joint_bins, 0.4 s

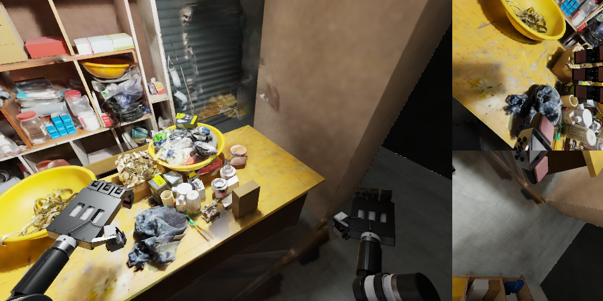R joints 97 -89 -99 -106 -63 47 35, 517 -473 144, 76 18 -62, 19 -98 -6, 117, tips -37 85 167, 69 210 227, 67 239 202, 64 257 170. L joints 89 109 85 122 158 40 54, 495 322 230, 36 -71 -60, -83 -54 14, 88, tips -27 -97 158, 2 -187 192, -5 -211 167, -4 -230 138. Torso joints 90. Base. Camera 112 -4 825, 78 -2 -62, -3 -100 0

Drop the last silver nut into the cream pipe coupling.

128 128 128 128 128 128 128 255 128 128 128 128 128 128 128 128 128 128 128 128 142 123 130 139 122 126 128 183 128 128 128 128 128 128 128 128 128 128 128 128 128 128 128 128
